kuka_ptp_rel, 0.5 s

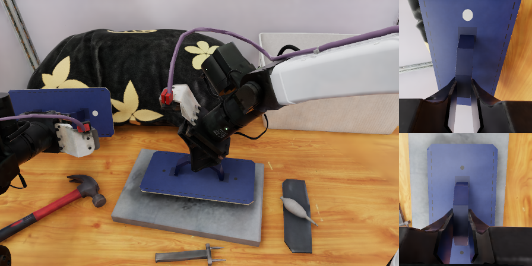R joints 41 99 66 -23 -27 -33, 265 7 95, 7 67 -74, 99 -13 -2, 20. L joints 4 67 16 32 14 90, 349 325 136, 93 -17 -33, -33 -2 -94, 20. Camera -155 -23 549, 75 4 -67, 3 -100 -2

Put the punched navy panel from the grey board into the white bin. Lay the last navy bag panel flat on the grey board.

R: PTP_REL {A1 -0.44, A2 -0.84, A3 1.93, A4 -3.01, A5 -0.26, A6 -0.94}
R: GRIP(0.0)
L: PTP_REL {A1 0.08, A2 -5.00, A3 1.02, A4 -7.36, A5 -0.18, A6 0.04}
L: GRIP(0.0)
